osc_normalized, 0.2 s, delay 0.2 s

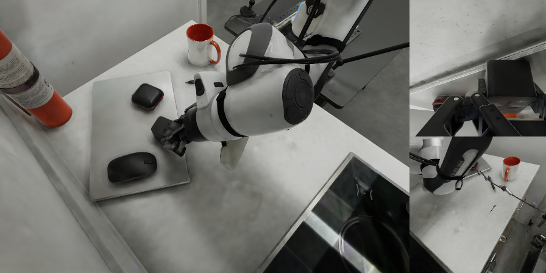R 742 59 45, 27 -59 -76, 91 41 0, 48. Camera 861 312 530, -32 -35 -88, -74 67 0

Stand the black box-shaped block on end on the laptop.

[-0.064, 0.011, 0.077, 0.150, 0.063, -0.004, 0.39]
